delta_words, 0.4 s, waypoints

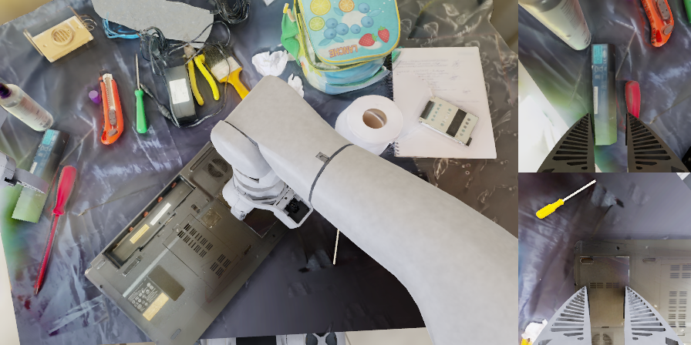R 18 723 151, -2 100 2, -65 0 -76, 61. L -425 723 181, 0 100 -1, 98 0 -21, 56. Camera 781, 4 96 28, 100 -4 0

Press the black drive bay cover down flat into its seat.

R right 1 down 7 away 2 tipaway 0 open 2 L tipaway 0 open 1
